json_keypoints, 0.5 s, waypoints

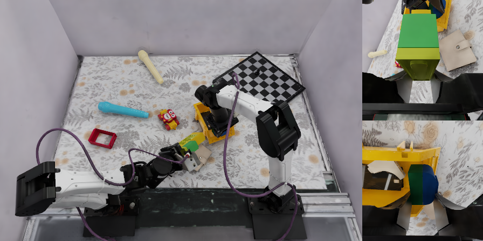R 285 -107 63, 3 -30 -95, -90 -43 11, 38. L 179 49 127, 72 -60 -34, -66 -46 -59, 32. Camera -174 35 950, 50 1 -87, -1 -100 -1
{"right": {"points": [281.4, -71.6, 177.3, 310.8, -94.6, 59.6, 259.0, -119.5, 65.8]}, "left": {"points": [92.7, 120.7, 168.1, 162.4, 36.6, 112.2, 196.6, 60.4, 142.7]}}

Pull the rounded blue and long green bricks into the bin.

{"right": {"points": [288.1, -72.2, 189.4, 325.5, -90.8, 71.2, 259.7, -121.3, 77.6]}, "left": {"points": [94.8, 117.4, 165.2, 170.8, 37.3, 117.1, 185.0, 47.6, 126.6]}}
